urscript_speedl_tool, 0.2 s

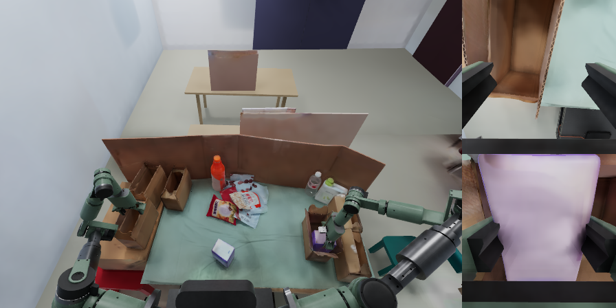R 463 1094 398, -1 100 0, 12 0 99, 59. L -491 984 486, 0 100 1, 100 -1 4, 75. Camera 1254, 0 75 67, 100 1 0

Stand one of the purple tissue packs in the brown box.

speedl(in_tool([-0.004, -0.001, 0.061, 0.00, 0.00, 0.00]), a=5) # right
rq_move(193) # right
speedl(in_tool([0.000, 0.000, 0.000, 0.00, 0.00, 0.00]), a=5) # left
rq_move(0) # left
